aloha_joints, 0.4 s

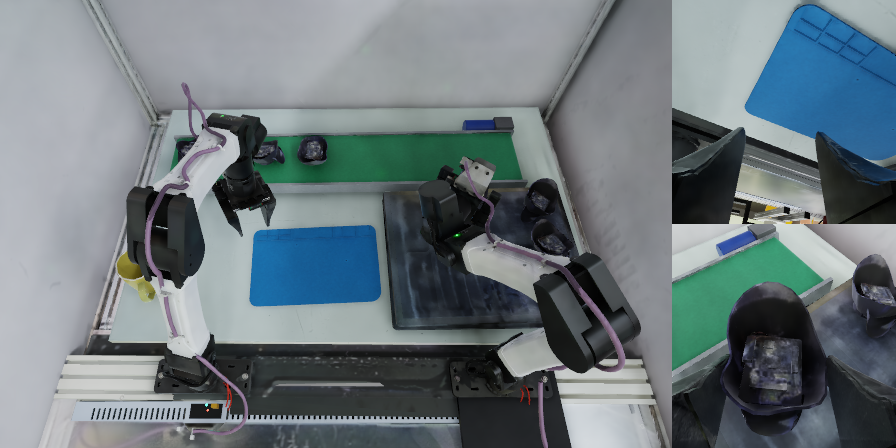R joints 30 83 39 16 62 25, 366 -260 156, 80 -56 -21, -58 -82 0, 74. L joints -14 113 97 -81 -4 -43, 308 218 120, -9 8 -99, 49 -87 -11, 56. Camera -173 9 950, 50 2 -86, 1 -100 -2
[-0.238, 1.975, 1.690, -1.412, -0.068, -0.751, 0.66, 0.521, 1.455, 0.686, 0.280, 1.090, 0.438, 0.88]

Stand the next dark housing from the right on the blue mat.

[-0.238, 1.975, 1.690, -1.411, -0.068, -0.751, 0.67, 0.375, 1.568, 0.654, 0.416, 1.008, 0.390, 0.73]
